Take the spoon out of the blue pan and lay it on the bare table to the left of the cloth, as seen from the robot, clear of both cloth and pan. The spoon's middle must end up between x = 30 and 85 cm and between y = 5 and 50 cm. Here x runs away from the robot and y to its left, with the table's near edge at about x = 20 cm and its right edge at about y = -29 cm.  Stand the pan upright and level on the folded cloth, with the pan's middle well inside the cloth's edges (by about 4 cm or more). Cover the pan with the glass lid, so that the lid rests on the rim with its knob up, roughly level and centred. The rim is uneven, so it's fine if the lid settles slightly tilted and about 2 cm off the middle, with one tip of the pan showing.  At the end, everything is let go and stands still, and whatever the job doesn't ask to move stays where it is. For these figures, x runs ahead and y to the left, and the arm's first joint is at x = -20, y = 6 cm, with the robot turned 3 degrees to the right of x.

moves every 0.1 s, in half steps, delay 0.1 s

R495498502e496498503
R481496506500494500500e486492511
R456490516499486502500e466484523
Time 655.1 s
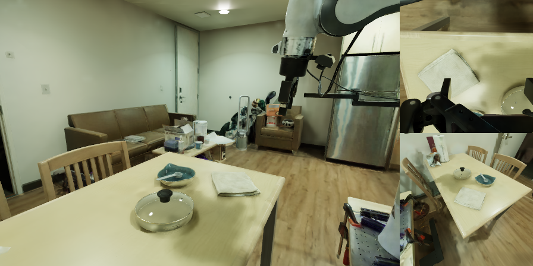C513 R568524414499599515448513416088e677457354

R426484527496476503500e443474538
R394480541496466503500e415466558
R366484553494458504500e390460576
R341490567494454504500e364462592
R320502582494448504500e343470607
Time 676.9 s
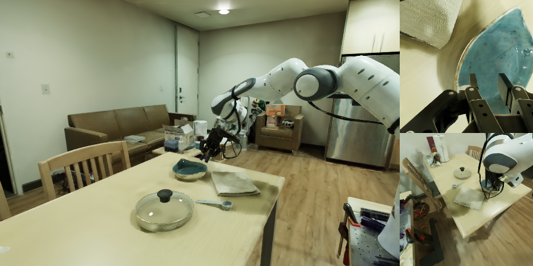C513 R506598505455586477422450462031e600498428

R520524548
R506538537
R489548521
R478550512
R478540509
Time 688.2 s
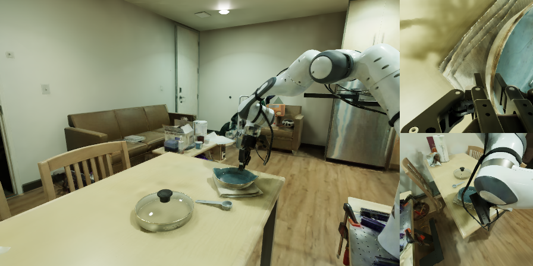C513 R552605491469583453455444430019e616485430

R498430499503500495500
R478432469505498491540
R461440444505500487540
R448454422505500485540
R446468412508500484540
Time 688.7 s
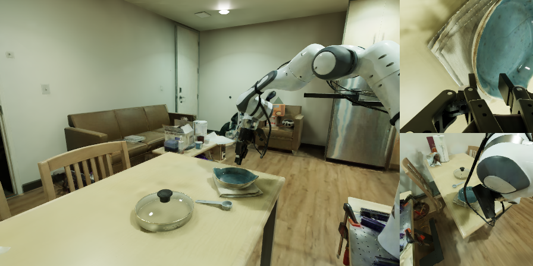C513 R546597492469585457456447428038e615481427

R448478411511502483540
R452482413513504484535
R455482417513504484525
R457482418513504484516
R457482420514504485506
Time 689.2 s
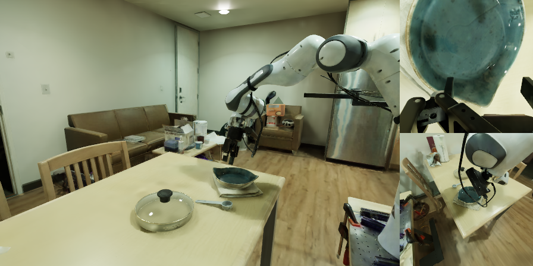C513 R532594478474589462454454424085e611477418

R456482422513506487500
R456484422513506487500
R456486422513506487500
R457486425513504487500
R456488424513504487500
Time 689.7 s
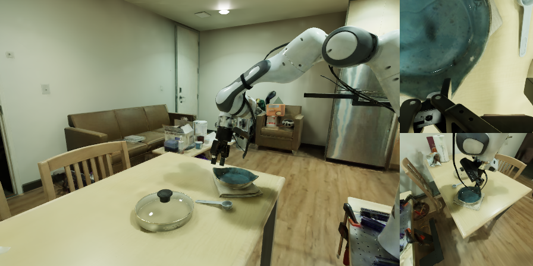C513 R520592466478593469452462421088e607474411

R455488426513504487500
R454488427513506487500
R453488429513506487500
R451488433513506487500
R447488435515504488500
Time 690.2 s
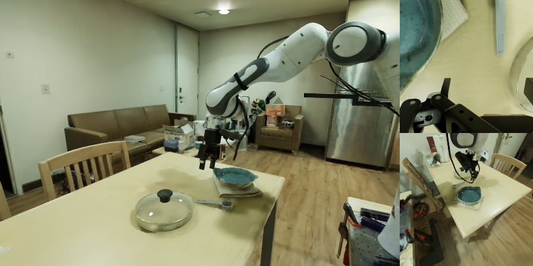C513 R506591451484596476450472418088e603473403

R444490438515504488500
R440494441515506488500
R437498443515506488500
R435502447515506488500
R434506449515506488500
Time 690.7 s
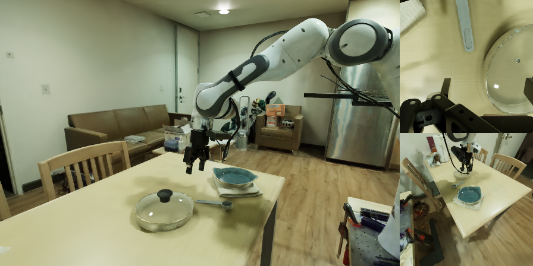C513 R495588438488598483449479417088e599474397

R436506450516506486500
R437506448516504486500
R440504450515504483500
R447504453513504484500
R455502464513506484500
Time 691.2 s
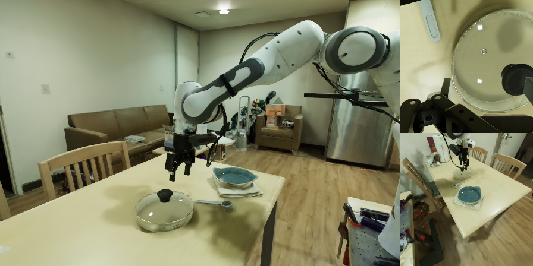C513 R481588425492599491448488415088e591480391

R465504476512506486500
R475502483511506488500
R488502494508506488500
R493502496508504488500
R496500498508504488500
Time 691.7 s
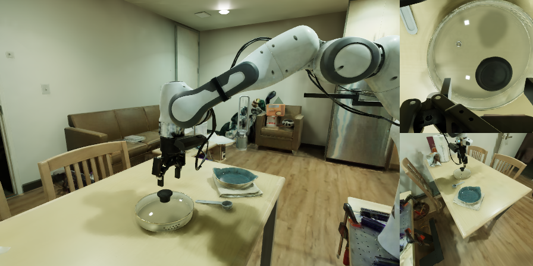C513 R473589418494600495447493415088e586485388

R497500496508504488500
R496500494508506488500
R497500492507506490500
R497500492507504490500
R499502493507504490500
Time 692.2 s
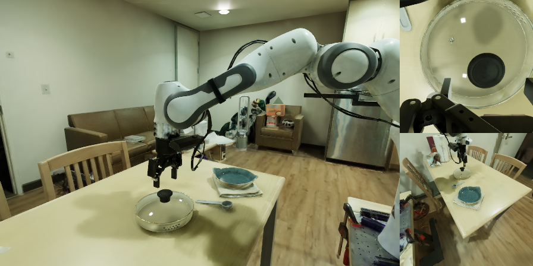C513 R470589416496600497447495415088e584488387

R505500498507504490500
R508500502507506490500
R511500505507506490500
R512500506505504489500
R514500507505504491500
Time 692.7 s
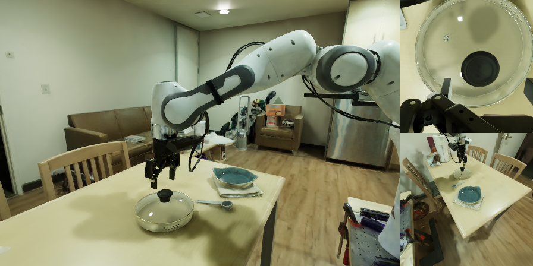C513 R468589415496600498447496415088e583490386

R515500505505504491500
R512500504505504494500
R506500501504502496500
hold
hold
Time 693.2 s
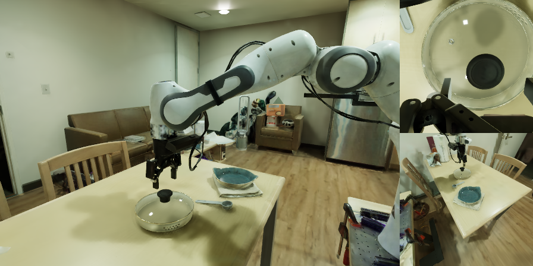C513 R470589416500600500446500416088e583490385

hold
hold
hold
hold
hold
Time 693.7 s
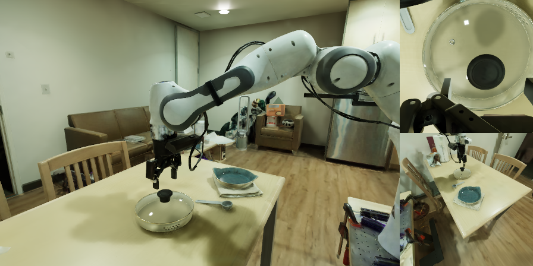C513 R470589416500600501445501416088e582491385

hold
R499510497
R497520496
R496530496
R496536496
R491536495
R488530496
R484520496
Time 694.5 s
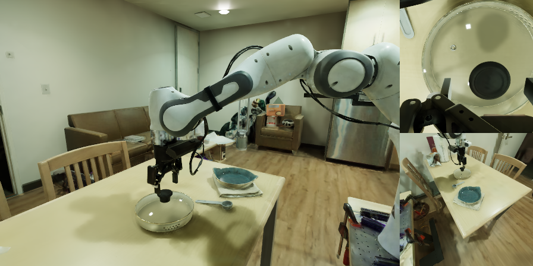C513 R472594416503600500446502416088e581492385

R484518496499500506500
R485518495499500506500
R485518495499500506500
R485518495499500506500
R485518495499500506500
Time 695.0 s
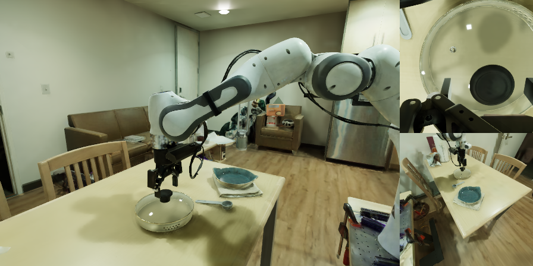C513 R472597416503600501446502416088e580494385

R485512495499500506500
R485508495498500508500
R485504495498500508460
R485504495499500506460
R488504494497500505460
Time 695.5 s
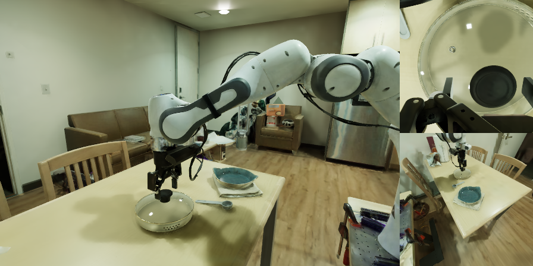C513 R471598416503600501446502416079e580495385

R488504494497500505460
R489504495497500505460
R492504498498502504460
R495504497498502504460
R497504496498502504460
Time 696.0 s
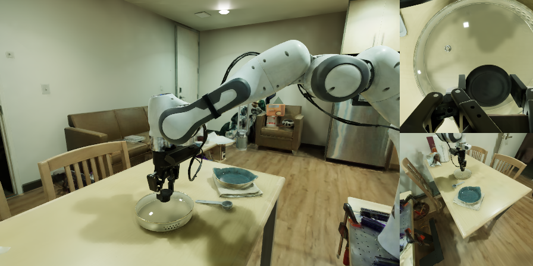C513 R470598416501600501446502416056e580495385

R499504497
R500504496
R503504495
R503504495
R504504496
R504504496
R504504496
R504504496
R504504496
R504504496
R504504496
R504504496
R504492496
R504482496
R508454497
R513426500
R526400511
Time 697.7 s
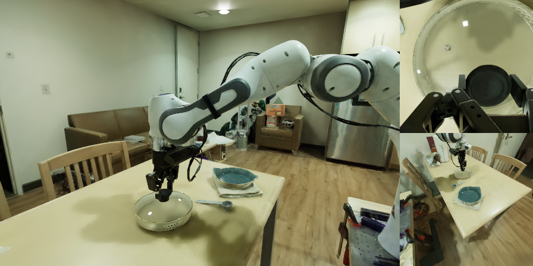C513 R469598416500600501445501416056e580495385

R539380520
R573372541
R604374557498496495490
R596402546497496492490
R603422545498494490490
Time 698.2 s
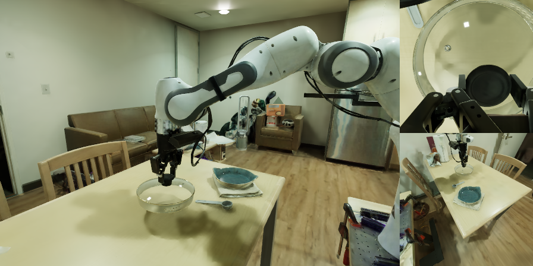C513 R472584422496600500443498418056e585486387

R602438542500494491490
R605444544499494493490
R609448551501494494490
R608448557502494496490
R604448559501494498490
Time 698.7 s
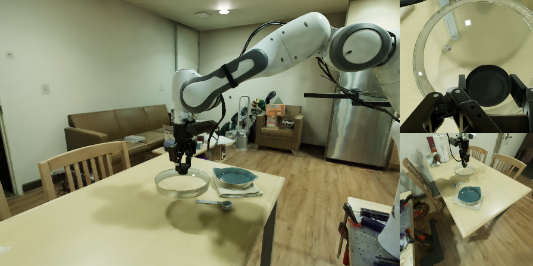C513 R485579430499600499443499418056e593478389

R604452559503494499490
R603456559503494499490
R601460558503494499490
R601464558503494499490
R600464559502494501490
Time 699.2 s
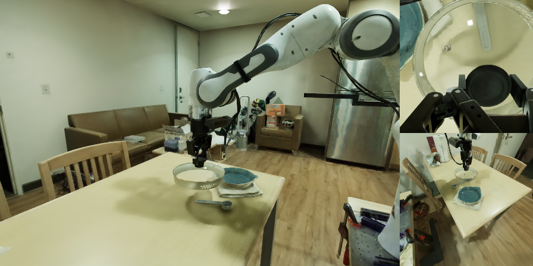C513 R502577443500600499443499418056e602470391

R598464559502494501490
R598464559502494501490
R596464558504494502490
R595466557504492502490
R595468555503492499490
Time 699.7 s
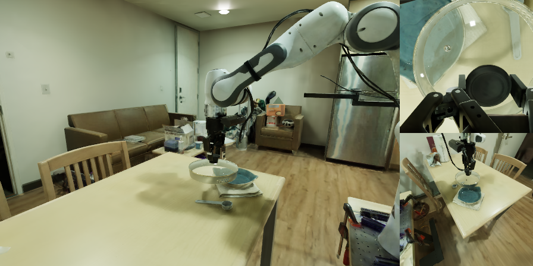C513 R517577455500600499443499418056e609465393

R595468555503492499490
R587468553503494499490
R570468540504494502490
R560468532504494502490
R552468526504492502490
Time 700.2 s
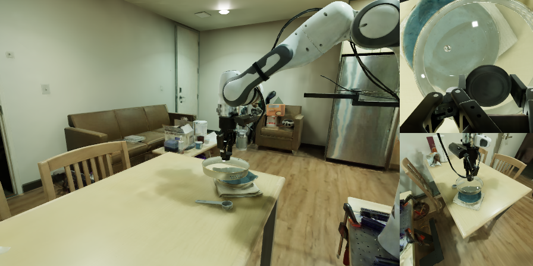C513 R530578465500600499443499418056e614463395

R548468524503492499490
R544468524503492499490
R538468522503494499490
R534470517504494500490
R530472515504494502490
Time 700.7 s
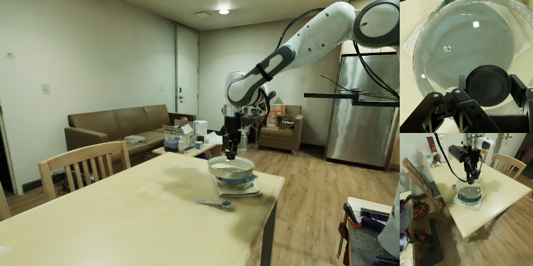C513 R536578469500600498443499418056e616462396

R529472514504494502490
R529472514502494501490
R529472514502494501490
R523470512502494501490
R519468507502494501490
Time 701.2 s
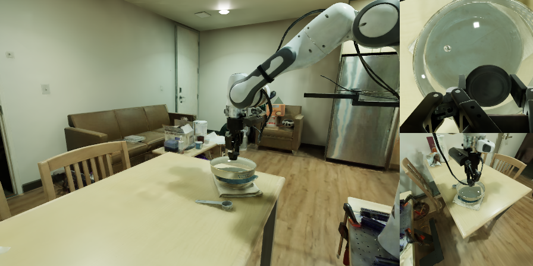C513 R539580471500600499443499418056e616462396

R513466505502494501490
R512466504502494501490
R512466504502494501490
R512466504502494501490
R513468502502494501490
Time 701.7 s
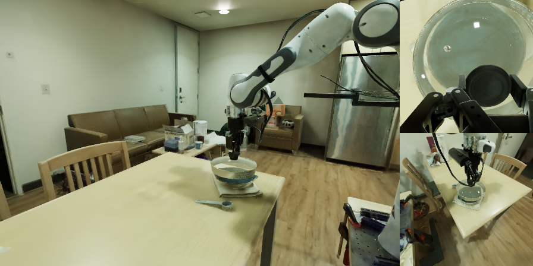C513 R540579472500600499444499417056e617462396

R512476499
R512486495
R508496493
R505504494
R501506498
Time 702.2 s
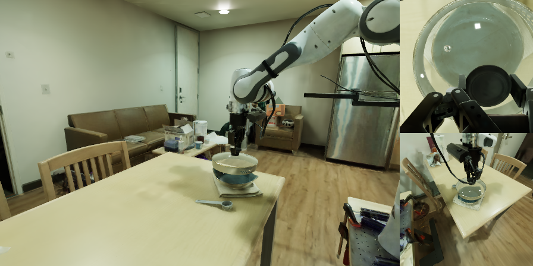C513 R541575472499600500446499416056e620460395

R499504502
R498502504
R497502505
R497502505
R496502504
R496502504
R496502504
R496502504
R496502504
R496500504
R496500503
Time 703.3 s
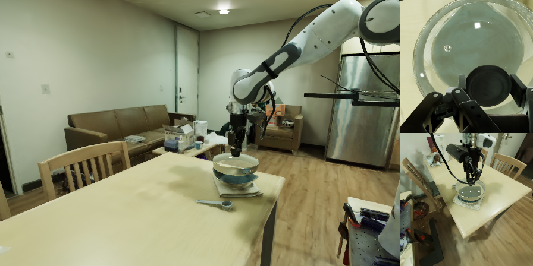C513 R542576472500600500446500416056e620460395

hold
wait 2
R501502498
R499506497
R499518497
R496526498
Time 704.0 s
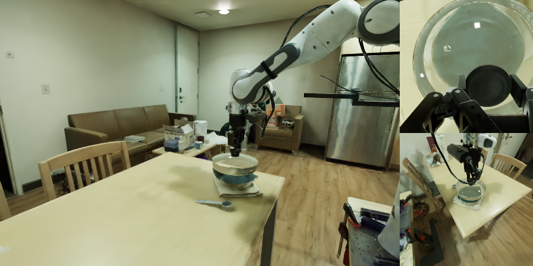C513 R541576472500600500446500416056e619460396

R496530498
R494530499
R491526500
R488524501
R486522502504500506490
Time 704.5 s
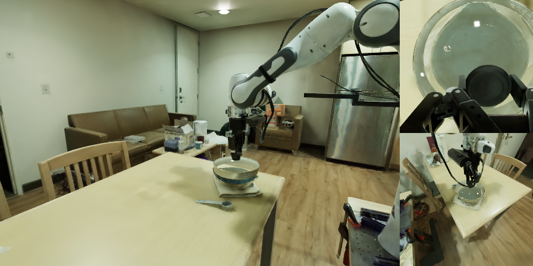C513 R542580472503600499446500416056e617462396

R487520500504500506490
R487518500502500505490
R487514498501500507490
R487510498501500507490
R487506500503500508532
